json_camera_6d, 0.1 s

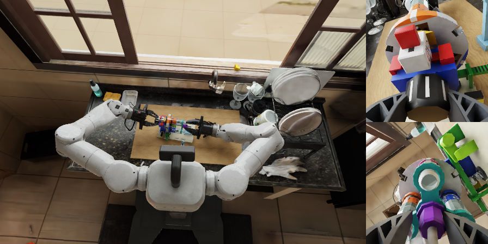R 18 23 1221, -98 -17 5, -13 88 46, 32. L -153 -5 1240, 85 27 45, -19 96 -21, 40. Camera 1209, 1 -47 -88
{"right": {"position": [0.018, 0.023, 1.221], "rotation": [0.126, -0.446, 0.886, -0.132, 0.878, 0.460], "gripper": 0.032}, "left": {"position": [-0.153, -0.005, 1.240], "rotation": [0.484, -0.099, -0.869, -0.189, 0.958, -0.215], "gripper": 0.040}}

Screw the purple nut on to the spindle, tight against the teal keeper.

{"right": {"position": [0.020, 0.025, 1.224], "rotation": [0.136, -0.447, 0.884, -0.122, 0.878, 0.462], "gripper": 0.038}, "left": {"position": [-0.153, -0.005, 1.240], "rotation": [0.484, -0.100, -0.869, -0.188, 0.958, -0.215], "gripper": 0.000}}
